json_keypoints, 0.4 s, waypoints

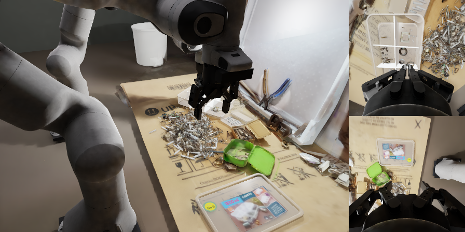R 329 -303 302, -3 1 -100, -100 1 3, 85. L 612 193 114, -1 4 -100, -87 -48 -1, 5. Camera -20 -766 647, 38 76 -53, 90 -44 0
{"right": {"points": [332.2, -303.8, 421.6, 381.3, -303.5, 300.2, 276.4, -302.7, 303.1]}, "left": {"points": [613.6, 188.2, 233.8, 601.1, 186.7, 113.8, 623.2, 198.9, 114.0]}}

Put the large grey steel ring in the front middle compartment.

{"left": {"points": [615.3, 185.8, 187.9, 605.5, 182.5, 67.9, 623.2, 191.9, 67.9]}}
